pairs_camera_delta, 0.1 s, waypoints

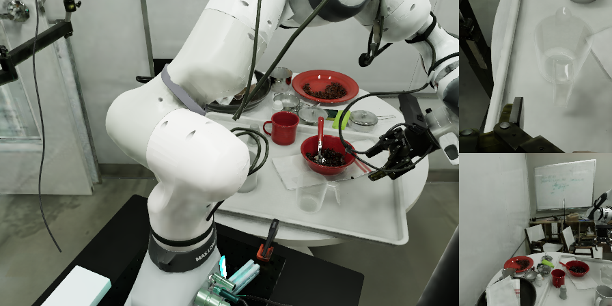R 339 33 1005, -71 48 51, 17 -59 79, 83. Camera 812, 0 -79 -62

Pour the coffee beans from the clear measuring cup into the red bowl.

position x=-2 y=-2 z=+0 rotation rx=-0.2 ry=+0.4 rz=-0.7 grip=+1
